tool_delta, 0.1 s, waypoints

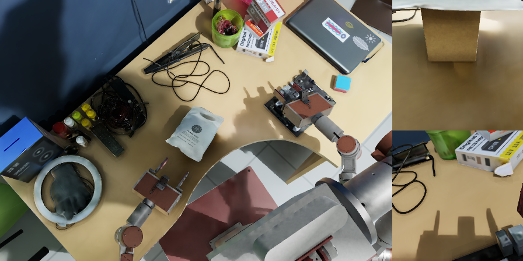R 336 1255 530, -52 34 78, 85 31 43, 84. L -65 1343 258, 54 23 81, 83 0 -56, 84. Camera 1406, 1 96 29, 100 -1 0

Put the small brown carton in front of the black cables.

R500500500 L490496533500501500500
